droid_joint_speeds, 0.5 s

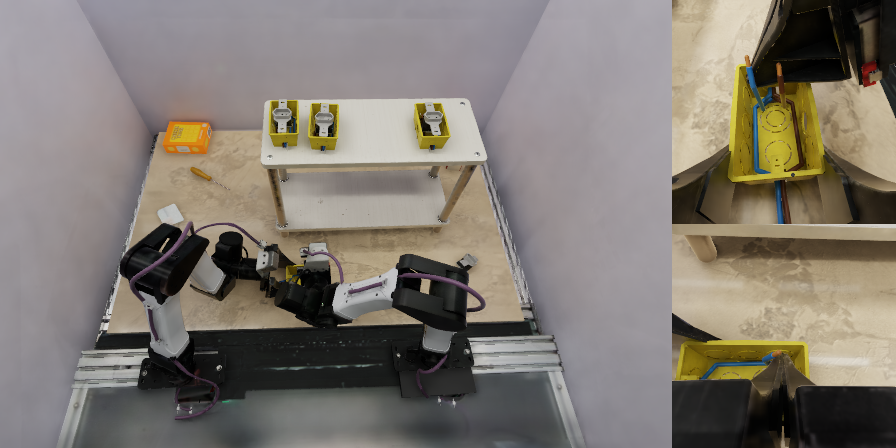R joints 73 100 45 -3 62 52, 229 -27 58, 91 -2 -41, -1 -100 4, 0. L joints -25 112 25 60 66 25, 218 34 32, -7 -98 -18, -100 7 2, 60. Camera -166 -26 983, 50 -6 -87, -7 -100 3

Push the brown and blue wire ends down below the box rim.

[-0.31, -0.10, 0.11, -0.25, -0.76, 0.02, 1.00, 0.00, 0.00, 0.00, 0.00, 0.00, 0.00, 0.77]
